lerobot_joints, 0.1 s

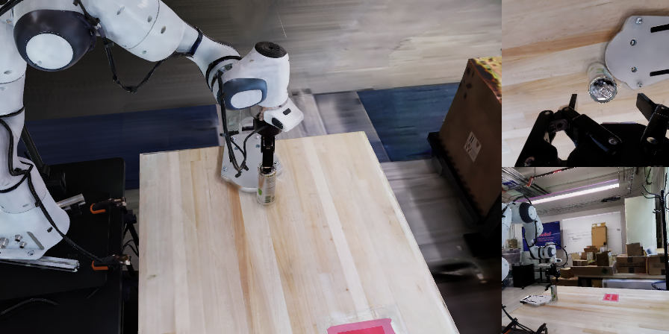R joints -3 23 10 -115 -7 138 19, 603 71 170, -1 0 -100, 17 99 0, 87. Camera 429 -767 1076, 10 67 -74, 99 -15 0
{"j1.pos": -2.5, "j2.pos": 23.2, "j3.pos": 9.6, "j4.pos": -114.5, "j5.pos": -7.1, "j6.pos": 137.6, "j7.pos": 19.0, "grip.pos": 100}

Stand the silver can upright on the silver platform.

{"j1.pos": -2.2, "j2.pos": 25.7, "j3.pos": 9.1, "j4.pos": -114.7, "j5.pos": -7.8, "j6.pos": 140.3, "j7.pos": 19.4, "grip.pos": 100}
